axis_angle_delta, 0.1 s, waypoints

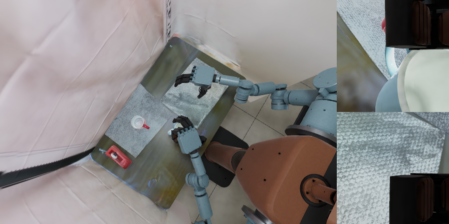R 467 -186 161, -20 29 -94, -96 11 24, 128, tips -77 -48 122, -117 -192 103, -93 -205 98, -14 -82 62, 5 -92 52. L 396 36 166, 38 16 -91, 90 -29 32, 76, tips -71 67 112, -91 159 115, -65 165 113, -12 82 61, 8 91 52. Camera 439 97 1059, 8 -11 -99, -84 -55 0

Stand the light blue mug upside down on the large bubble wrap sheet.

right rotation: 0.01 1.00 0.04 0.3; gripper: 13.0; thumb: 0.0 -0.1 0.0; index: 0.1 0.2 0.1; middle: 0.0 0.0 0.0; ring: 0.0 0.0 0.0; little: 0.0 0.0 0.0
left position: 0.1 -0.4 0.3; rotation: -0.85 0.49 0.19 2.3; gripper: 2.5; thumb: 0.0 0.0 0.0; index: 0.0 0.1 0.0; middle: 0.0 0.0 0.0; ring: 0.0 0.0 0.0; little: 0.0 0.0 0.0
